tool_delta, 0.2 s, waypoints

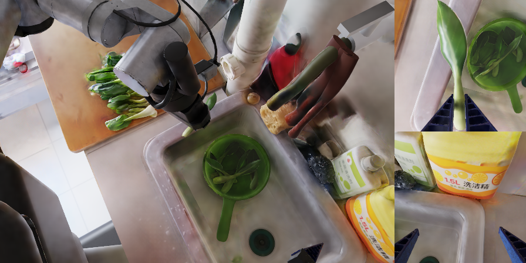R 273 602 -59, 63 59 50, 63 -1 -78, 103. L -9 650 251, 24 97 -2, 77 -20 -60, 15. Camera 854, 0 94 34, 100 0 0

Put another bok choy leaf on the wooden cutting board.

L526455515499503497496
